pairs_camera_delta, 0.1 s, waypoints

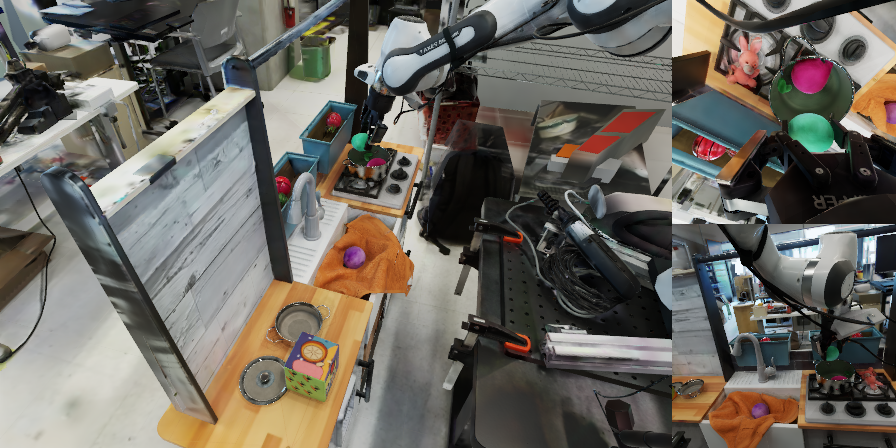R 87 -242 1142, -25 68 69, 21 73 -65, 61. Camera 883, 1 -75 -66

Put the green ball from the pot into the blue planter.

position x=+10 y=+7 z=-7 rotation rx=-1.0 ry=+1.5 rz=+0.4 grip=-40
